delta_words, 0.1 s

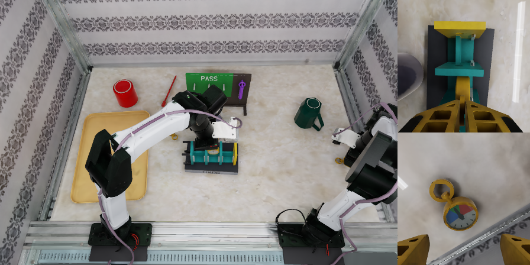R 514 904 439, 9 99 11, 55 -14 82, 61. L 21 813 442, 30 95 3, -2 4 -100, 4. Camera 963, -3 86 51, 100 3 0

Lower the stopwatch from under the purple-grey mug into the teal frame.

R right 0 open 1 L down 7 tipleft 1 close 4
